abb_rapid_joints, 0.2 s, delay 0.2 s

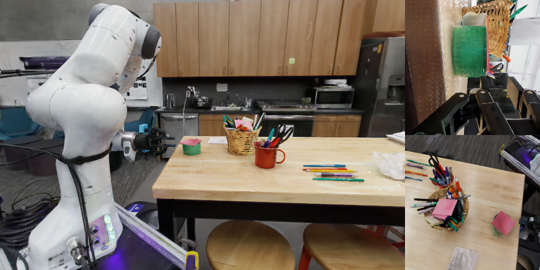R joints 13 37 39 -134 -82 65 -100, 410 118 58, 55 -83 0, 0 0 100, 30. Camera -191 -515 323, 76 59 -26, 61 -79 -1
MoveAbsJ [13.5,37.1,39.4,-133.5,-82.3,64.7,-99.9], vmax, fine, tool0;
g_MoveTo 29.7;

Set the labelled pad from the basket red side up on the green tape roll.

MoveAbsJ [13.1,30.6,44.7,-134.5,-77.7,63.4,-104.3], vmax, fine, tool0;
g_MoveTo 60.1;
